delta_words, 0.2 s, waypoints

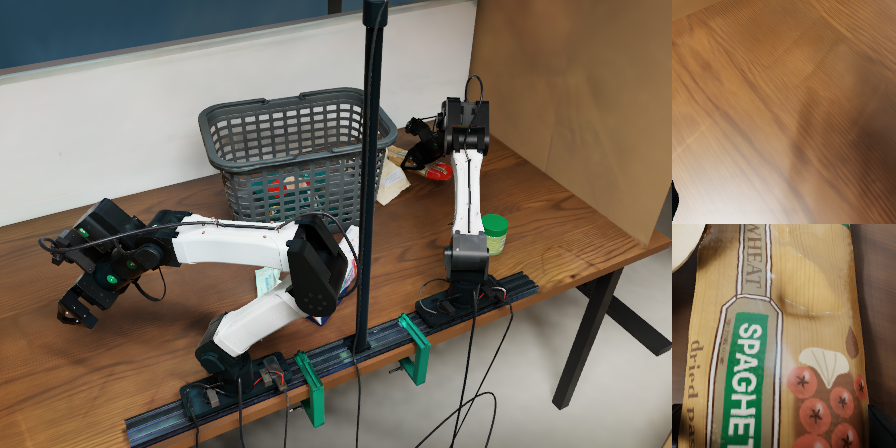R 227 926 1495, -52 73 44, 65 1 76, 75. L -441 733 741, -73 65 18, 24 0 97, 109. Camera 949, 0 61 79, 100 0 0

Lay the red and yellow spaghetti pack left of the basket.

R up 1 tipaway 0 close 41 L right 0 tipaway 0 open 1
